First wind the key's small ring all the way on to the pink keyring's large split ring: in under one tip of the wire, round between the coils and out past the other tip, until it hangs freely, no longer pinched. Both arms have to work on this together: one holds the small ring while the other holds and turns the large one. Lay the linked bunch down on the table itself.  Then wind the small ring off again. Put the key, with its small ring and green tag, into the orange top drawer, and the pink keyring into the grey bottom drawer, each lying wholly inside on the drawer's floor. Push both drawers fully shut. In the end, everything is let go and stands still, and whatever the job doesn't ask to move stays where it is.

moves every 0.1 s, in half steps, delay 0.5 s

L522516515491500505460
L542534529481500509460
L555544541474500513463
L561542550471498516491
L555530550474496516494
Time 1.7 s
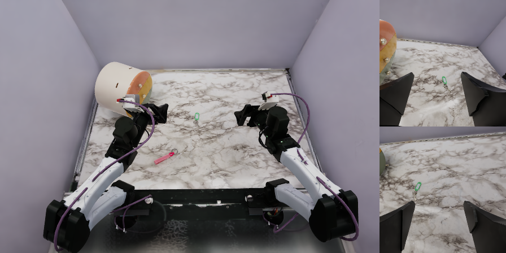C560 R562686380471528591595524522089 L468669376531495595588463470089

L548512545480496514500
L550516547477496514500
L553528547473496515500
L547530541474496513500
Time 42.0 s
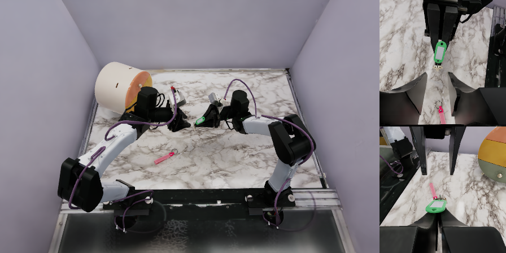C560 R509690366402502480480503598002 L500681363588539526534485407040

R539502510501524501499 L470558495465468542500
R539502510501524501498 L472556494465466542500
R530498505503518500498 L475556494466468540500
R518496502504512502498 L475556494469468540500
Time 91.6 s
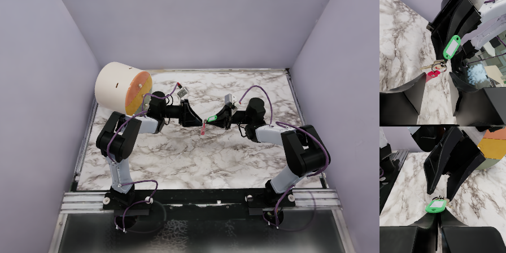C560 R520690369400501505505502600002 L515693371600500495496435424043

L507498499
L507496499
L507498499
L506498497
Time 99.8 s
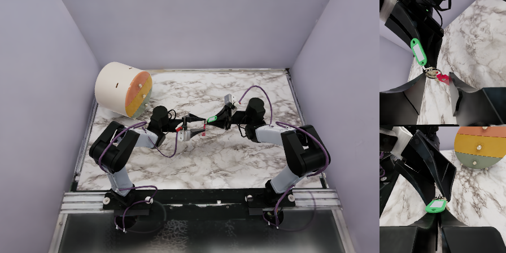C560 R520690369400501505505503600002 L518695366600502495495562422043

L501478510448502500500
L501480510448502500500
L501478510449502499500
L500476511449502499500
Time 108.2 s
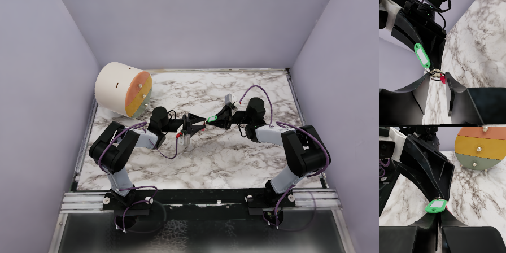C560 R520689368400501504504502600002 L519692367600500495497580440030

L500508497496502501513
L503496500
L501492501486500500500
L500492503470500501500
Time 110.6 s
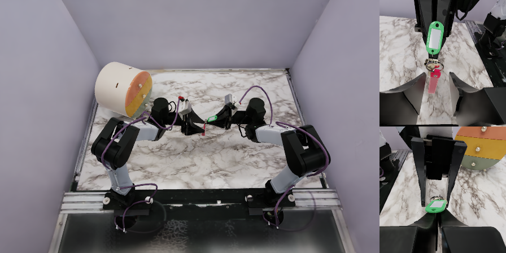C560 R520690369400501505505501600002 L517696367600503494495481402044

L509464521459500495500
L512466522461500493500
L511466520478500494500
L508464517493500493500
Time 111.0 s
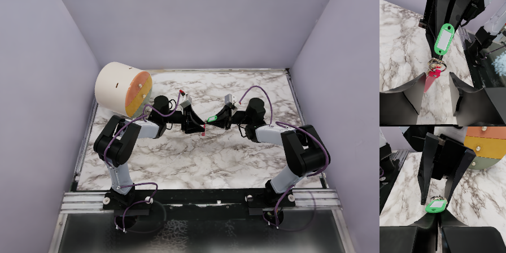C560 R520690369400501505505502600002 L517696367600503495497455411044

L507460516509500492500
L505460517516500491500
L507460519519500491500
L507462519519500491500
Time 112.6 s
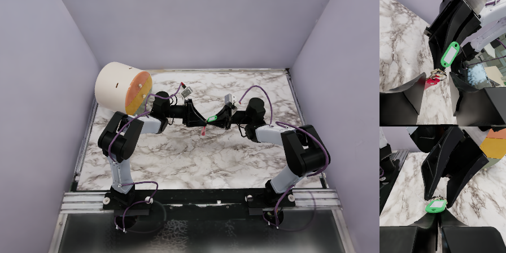C560 R520690369400501505505502600002 L519692370600499495496435424044

L500502494499498501484
L500504494499500501484
L499504496499500501484
L500504494499500501484
L500504494499500501492
L499502496499500501492
L499502496497498500492
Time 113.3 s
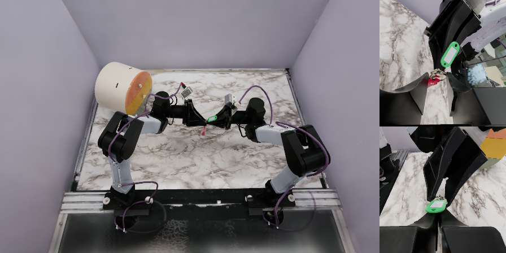C560 R520690369400501505505502600002 L519692370600499495496435424030

L497502497
L499502496
hold
hold
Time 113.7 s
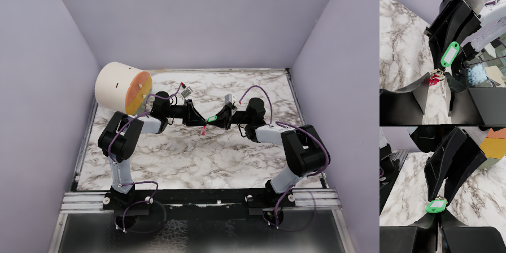C560 R520690369400501505505502600002 L519692370600499495496435424030

hold
hold
hold
hold
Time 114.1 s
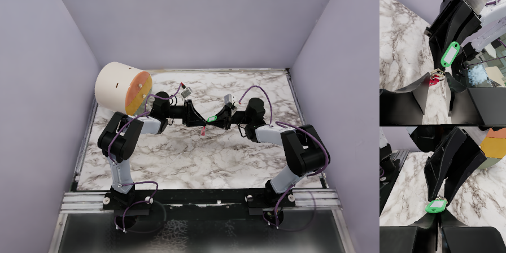C560 R520690369400501505505502600002 L519692370600500496497435424030

hold
hold
hold
L500500497517502500490
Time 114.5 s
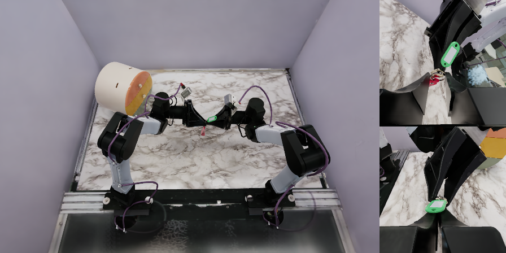C560 R520690369400501504504502600002 L519692370600499496497435424030

L499498496533502499490
L500498494548502498490
L497498494554500499490
L497500494558500497490
L499500496559500499490
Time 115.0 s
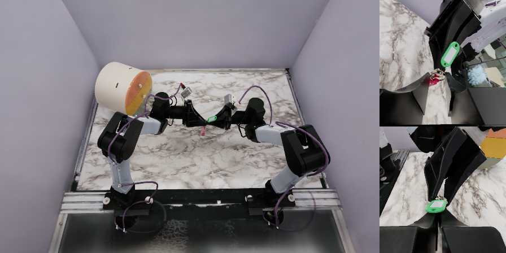C560 R520690369400501504504502600002 L519692370600499496497435424030

L499500496562500499490
R501498504 L499500496562500499490
R501498504 L499502496562500499490
R501498504 L497502494562502499490
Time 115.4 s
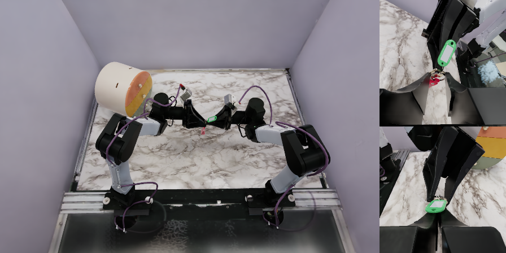C560 R520690368400501504504502600002 L518692369600499496496452412030

R501498504 L497502494561502500490
R501498504 L499504493559502499490
R501498504 L497504491559502499490
L497506494559502499490
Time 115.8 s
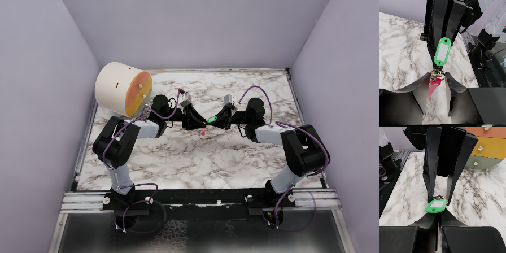C560 R520690368400501503503502600002 L518691368600499497496478402030

L499506493561502500490
L499506493561504500490
L497508491561504500490
L497508494559504499490
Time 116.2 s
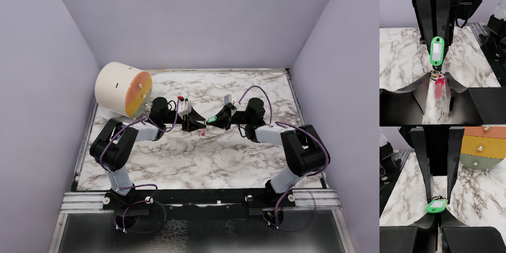C560 R520690368400501503503502600002 L518691367600500496497506400030

L499510493559502499490
L499512490559504499490
L497512491558502500490
L497512491558504500490
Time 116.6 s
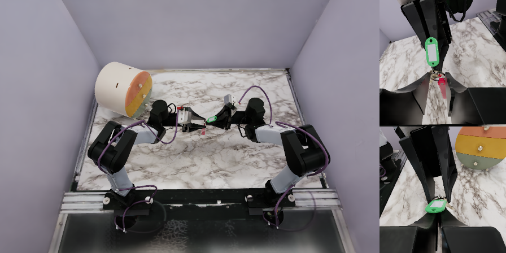C560 R520690368400501504504502600002 L518691367600500496497534406030

L497514491557504502490
L497514489557504502490
L497514489540504501490
L497514489524504502490
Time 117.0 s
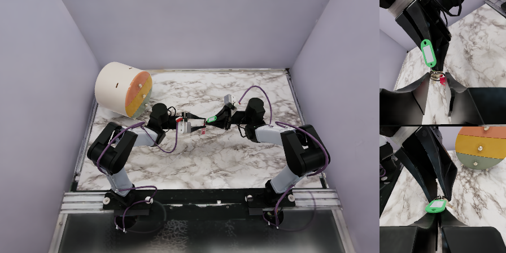C560 R520690368400501503503502600002 L518692367600500497498559420030

R503498503 L499514490510506502490
R504498504 L500514489504506502490
R504500504 L500514489501506501490
R504500504 L500514489500506503490
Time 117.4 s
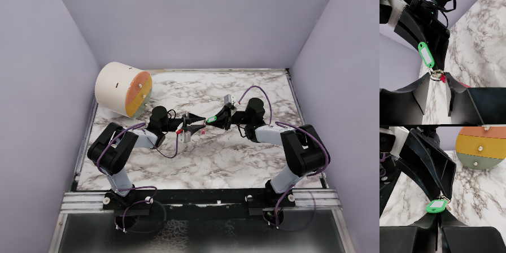C560 R520690368400501503503502600002 L518692367600500498499579438030

R503500506 L499516490498506504490
R503500506 L499516490497506503490
R503500506 L500516489497506503490
R503500506 L500514489496506504490
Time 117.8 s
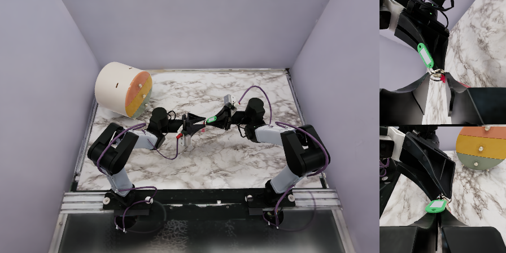C560 R520690368400501503503502600002 L518691367600500498499582443030

R503500506 L500514489496506504490
R503500506 L500516489494506503490
R503500506 L500514489494506503490
R503500506 L500514489494506503490
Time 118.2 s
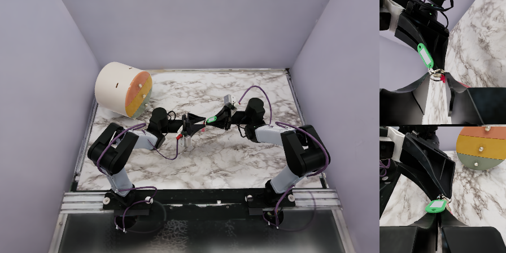C560 R520690368400501503503502600002 L518691367600500498499583444030

R503500506 L500514489494506503490
R503500506 L502516487494506503490
R503500506 L503516486494506503490
R503500506 L505516485494506503490
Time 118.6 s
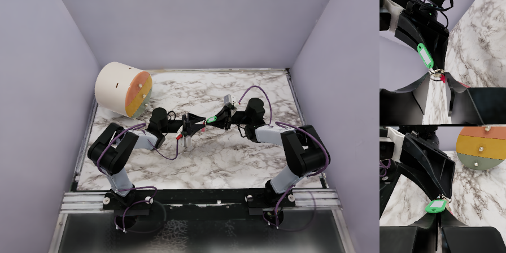C560 R520690368400501503503502600002 L518691367600500498499583444030

R503500506 L505516485494506503490
R503500506 L505516485494506503490
R503500506 L505516485494504503490
R501500507 L505516487494504503490
R503500509 L505516487493504504490
R503500509 L505516487493506504490
R503500509 L505514487493506504490
R503500509 L505514487493506504490
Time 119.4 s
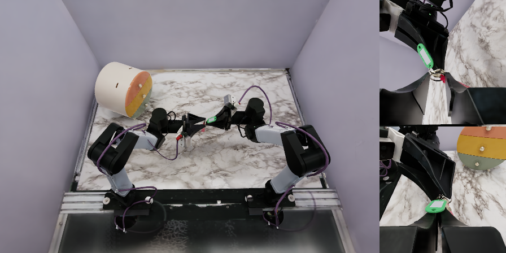C560 R520690367400501502502503600002 L518692366600500498499583445030

R503500509 L503514489494504503490
R503500509 L503514489494504503490
R503500509 L503514489494504503490
R501500507 L503514489494504503490
R501500507 L503514489494504503490
R503500509 L503514489494504503490
R503500509 L503514489494504503490
R503500509 L503514489494504503490
R501500507 L503512489494506503490
R503500509 L503512489494506503490
R503500509 L505510490479506504490
R503500509 L505508490462506503490
R501500507 L505506490446506504490
R503498509 L503502492436506505490
R503496509 L503500492433506505490
R501496507 L503498492433506505490
R500496506 L502498490448506506490
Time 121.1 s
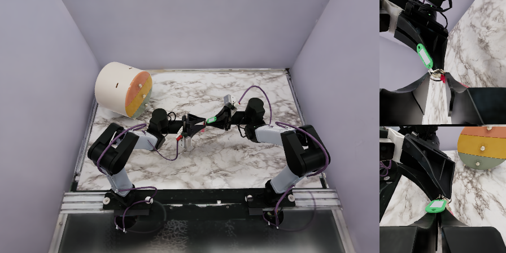C560 R520690367400501502502504600002 L518692366600500498499582442030

R498496504 L500498492462506503490
R498496504 L499498490473506504490
R498496504 L499498490480506502490
R498496504 L499498490484506504490
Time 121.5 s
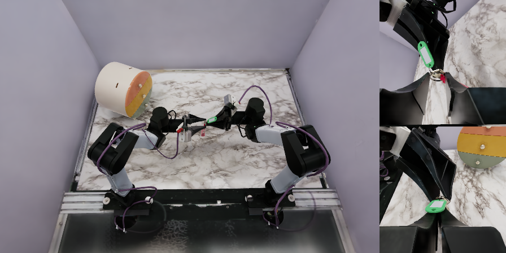C560 R520690368400502502502505600002 L519692366600500498499566425030

R498496504 L500498492486506502490
R498496504 L500498492486506502490
R498496504 L499498490486506502490
R498496504 L499498490487506501490
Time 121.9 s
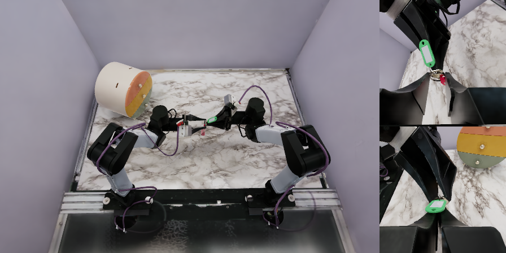C560 R520690368400502502503505600002 L519692366600500499499558418030

R498496504 L500498492489506503490
R498496504 L500498492489506503490
R498496504 L500498492489506503490
R498496504 L500498492489506503490
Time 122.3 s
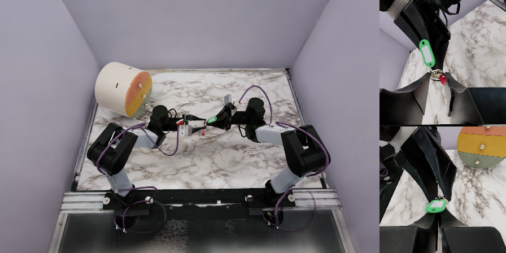C560 R520690368400502502503505600002 L519692366600500499499557418030

R498496504 L499498496486506502490
R498496504 L497500503480508502490
R498498504 L498500504480508502490
L499500501483508517490
L501502499485508531490
R499504496 L499502496488508536490
R499504490499494499498 L496504493489506538490
R499508487494492497498 L496508490492504532490
R499508487494492497498 L496508490494502531490
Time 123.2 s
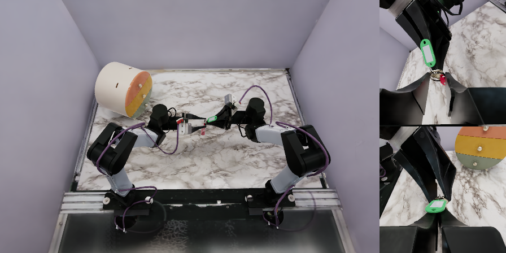C560 R520690369400501505505502600002 L519691368600500499499555417030

R499508487492492497498 L496508490492500524490
R497504489493494498498 L495506491494500517490
R497502491496494498498 L494502494494500511490
R499498493 L496498496496498507490
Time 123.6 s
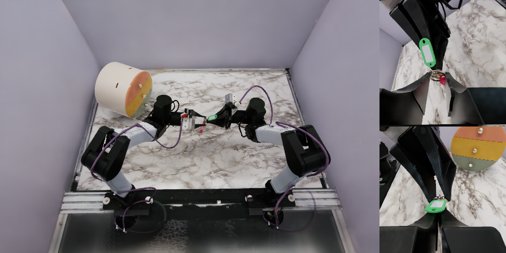C560 R520689370400500507507499600002 L519691369599515496489552415030

R499496496 L496494498496498507490
R497494497 L496492501496496504490
R499492499 L497492503496496504490
R499494499 L497494503
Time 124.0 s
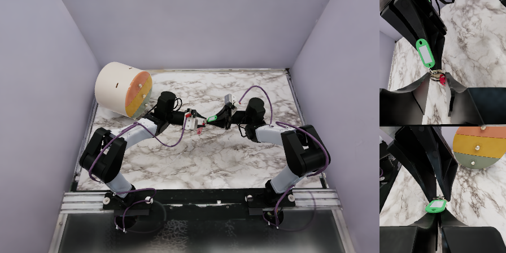C560 R520691369400502505505503600002 L519692368597522495484550415030

L497496503
L497498503
hold
hold
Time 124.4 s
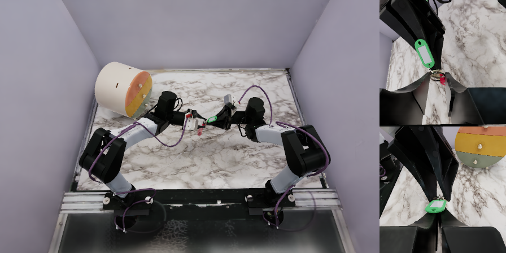C560 R520690369400502504504503600002 L519692367597524494483549415030

hold
hold
L500498503
hold
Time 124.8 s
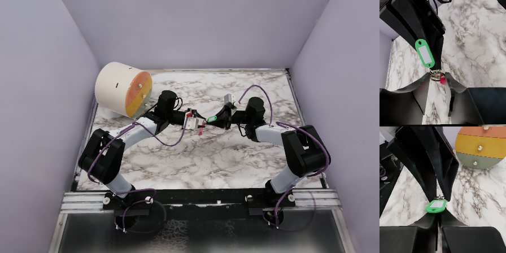C560 R520690368400502503504503600002 L518691367597525494483548414030

L501496501
L501494501
L501494501
L500492503
L500494503
L500494503
L500496500
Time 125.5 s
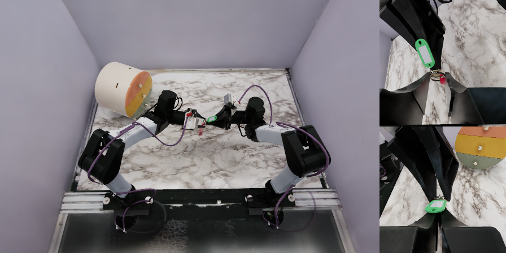C560 R520690368400502503504502600002 L518691367597525495483547414030

L500496500
L500496500
L501496501
L500496500
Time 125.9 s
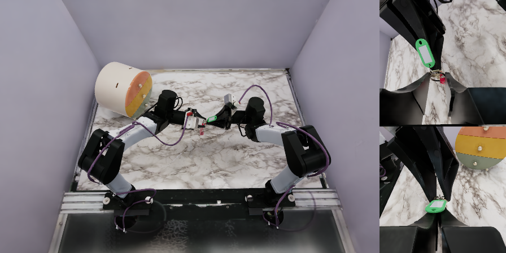C560 R520690368400502503504502600002 L518691367597525494483547413030

L501496501
L500496503
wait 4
L500502500503500492490
L500506500502500484490
L501506499502502484515
L501504499502502487515
L500504497500504492513
R495504491 L501500501504504493500
R493504487497494500498 L501500501506504492500
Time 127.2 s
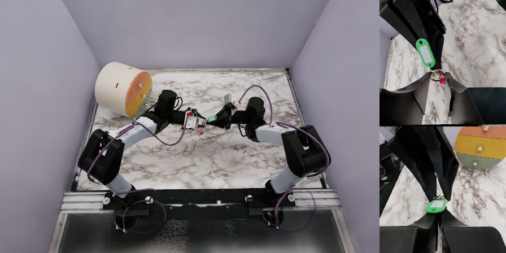C560 R520690369400502504504502600002 L518691367597524495484547413030

R493504487497494500498 L501502501507504493500
R493504487497494500498 L503502503506504494500
R495504489 L503502503504502496500
R496504490 L504502504
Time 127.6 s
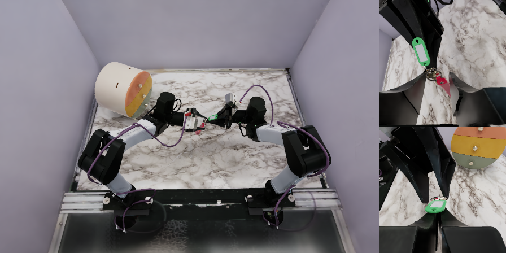C560 R521689370400501507507501600002 L518691367598521496486546412044

R497504491 L500502506487498498500
R497504491 L497502506470494498500
R499504493 L494502508456492497500
R500504494 L493502510448488497500
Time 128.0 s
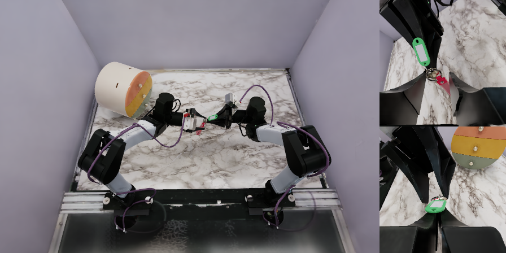C560 R521689370400501507507501600002 L518691366598519494486547413044

R500504497 L491502511445488497500
R500504497 L491500511444488496500
R500504497 L493496513444490496500
R500504497 L495494513444490496500
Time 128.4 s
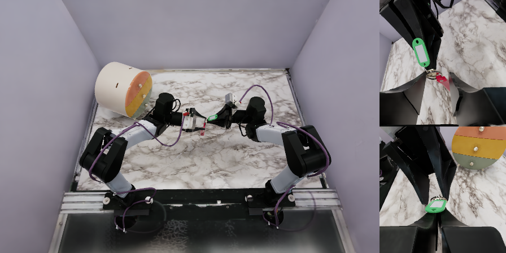C560 R521689370400501506506501600002 L518692366598516493487540409044

R500504497 L498492513444490496500
R500504497 L501486516445490494500
L502484517445490494500
L502482520448490494500
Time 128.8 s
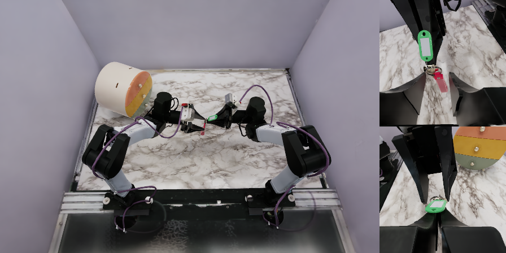C560 R521689370400501506506501600002 L517693367599513493491515402044

L502480523448490494500
L502476523449490493500
L504474524449490493500
L505472526451490492500
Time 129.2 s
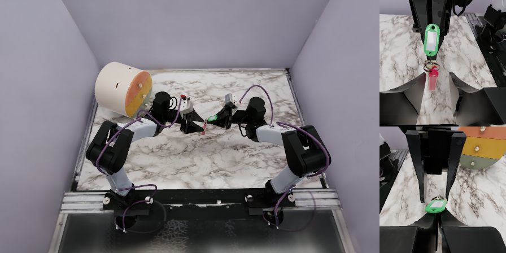C560 R521690369400501505505501600002 L516694367599509492493486401044

L506472527452492493500
L505470528454492492500
L505470528469492494500
L506468527485492493500
